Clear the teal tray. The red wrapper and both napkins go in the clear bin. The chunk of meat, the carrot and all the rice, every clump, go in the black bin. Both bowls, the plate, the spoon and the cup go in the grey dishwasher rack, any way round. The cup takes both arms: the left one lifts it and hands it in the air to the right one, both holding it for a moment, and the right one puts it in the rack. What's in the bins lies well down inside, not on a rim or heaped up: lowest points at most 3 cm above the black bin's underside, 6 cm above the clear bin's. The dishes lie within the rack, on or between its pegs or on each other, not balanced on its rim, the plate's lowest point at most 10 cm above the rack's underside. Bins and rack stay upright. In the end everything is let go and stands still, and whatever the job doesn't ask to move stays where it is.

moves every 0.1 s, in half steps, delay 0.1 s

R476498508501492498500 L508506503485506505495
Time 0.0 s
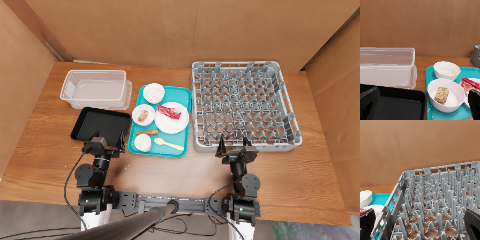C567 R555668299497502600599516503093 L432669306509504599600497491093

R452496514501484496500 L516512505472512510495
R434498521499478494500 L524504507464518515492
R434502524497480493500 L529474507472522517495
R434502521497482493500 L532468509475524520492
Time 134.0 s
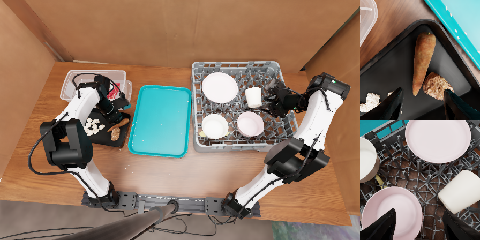C567 R587662333451579537560500580048 L423700332503600497566495425044

L491456511509496501500
L492458509509496501500
L490458508509496501500
L492458509509496501500
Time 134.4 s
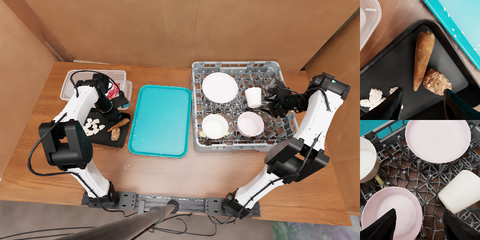C567 R587662333451579537560500580048 L423697332503600497565495425044

L492462509507496500500
L491468506507496500500
L491474506507496500500
L492478504507496500500
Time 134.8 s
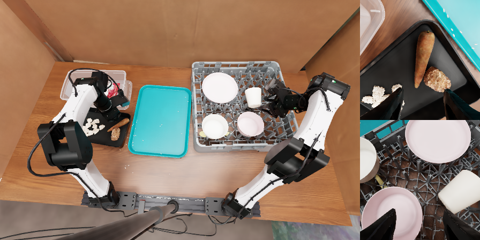C567 R587662333451579537560500580048 L423696333503600497565496425044

L492478504507496500500
L492478504507496500500
L492480504507496500500
L495486504
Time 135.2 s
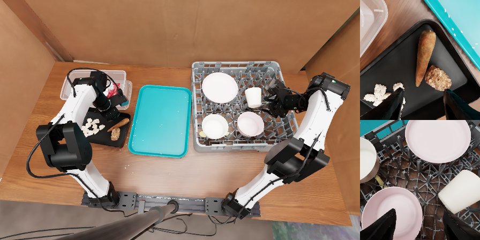C567 R587662333451579537560500580048 L422693333503600500566498425044

L499494502
hold
hold
hold
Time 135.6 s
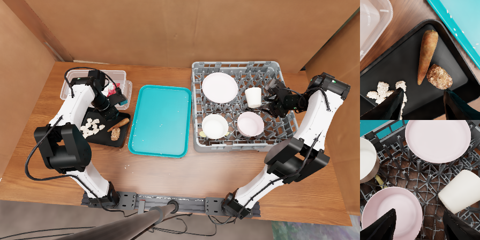C567 R587662333451579537560500580048 L422693333503600501567498426044

hold
hold
hold
hold
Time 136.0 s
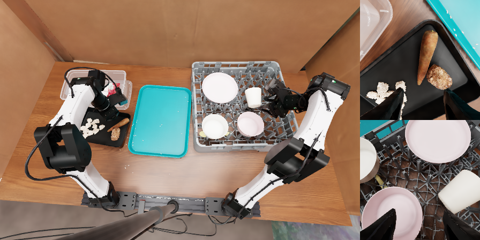C567 R587662333451579537560500580048 L422693333503600501567498426044

hold
hold
hold
hold
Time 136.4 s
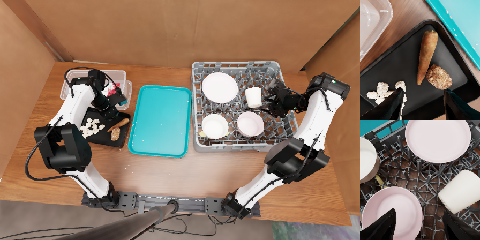C567 R587662333451579537560500580048 L422693333503600501567498426044

hold
hold
hold
hold
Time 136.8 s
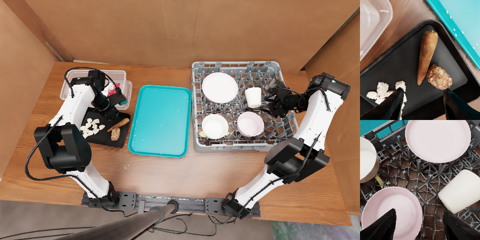C567 R587662333451579537560500580048 L422693333503600501567498426044

done
